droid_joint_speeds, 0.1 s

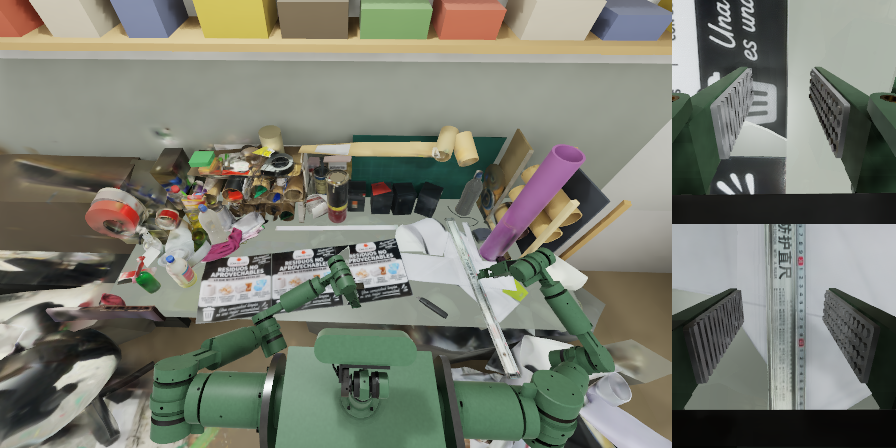R joints 149 -41 45 93 62 -94 -155, 507 -546 114, 32 3 -95, 10 -99 0, 54. L joints -125 -114 148 -74 -21 97 13, 422 -20 27, 5 -24 -97, -98 -18 -1, 39. Camera -90 38 1190, 62 3 -79, 4 -100 -1

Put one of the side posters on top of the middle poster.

[0.00, 0.00, 0.00, 0.00, 0.00, 0.00, 0.00, 0.34, -0.03, -0.02, -0.02, 0.05, -0.01, -0.01, 0.01, 1.00]
